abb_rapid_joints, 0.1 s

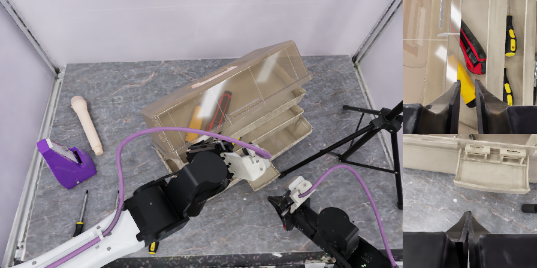R joints 38 31 10 0 0 0, 203 -144 103, 73 57 -36, 62 -79 0, 0. L joints -59 80 68 -14 -27 37, 296 8 270, 80 -45 -39, -58 -43 -69, 15. Camera 28 37 842, 45 0 -89, -3 -100 -1
T_ROB_R: MoveAbsJ [38.0,30.7,10.0,-0.3,0.3,0.2], vmax, fine, tool0;
T_ROB_R: g_MoveTo 0.0;
T_ROB_L: MoveAbsJ [-58.6,79.6,67.9,-13.9,-26.8,37.4], vmax, fine, tool0;
T_ROB_L: g_MoveTo 14.9;

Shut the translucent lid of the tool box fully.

T_ROB_R: MoveAbsJ [18.2,31.3,17.0,-9.3,-20.9,-9.2], vmax, fine, tool0;
T_ROB_L: MoveAbsJ [-60.9,81.3,65.0,-6.8,-35.6,46.7], vmax, fine, tool0;
T_ROB_L: g_MoveTo 7.8;
